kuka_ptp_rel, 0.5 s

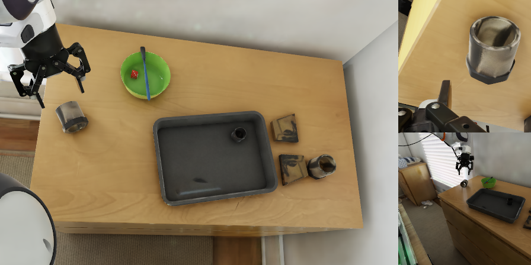R joints 38 57 -34 -70 17 91 153, 592 136 94, -45 -27 -85, 53 -85 0, 80. Camera 287 4 850, 32 -20 -93, 4 -97 23

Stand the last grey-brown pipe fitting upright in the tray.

PTP_REL {A1 1.95, A2 3.36, A3 -2.68, A4 -2.20, A5 3.78, A6 3.59, A7 -1.84}
GRIP(79.9)
